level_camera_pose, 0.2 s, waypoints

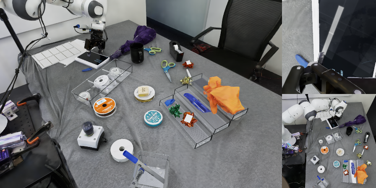R -327 592 1018, -24 91 -35, 52 42 74, 88. Camera 612, -3 67 74, 100 5 0
R418648505476591465552542574088

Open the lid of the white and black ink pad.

R417645503475590465551543574088
